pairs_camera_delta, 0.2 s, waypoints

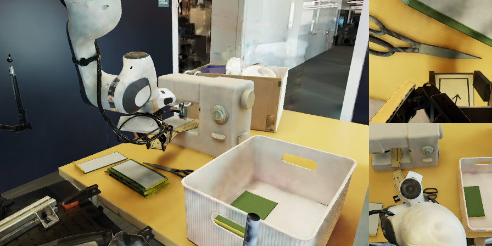R -99 82 967, 9 78 62, -96 -10 27, 54. Camera 493, 0 -94 -33

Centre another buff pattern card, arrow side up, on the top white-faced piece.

position x=+3 y=+4 z=-21 rotation rx=+1.5 ry=-13.1 rz=-5.0 grip=-40
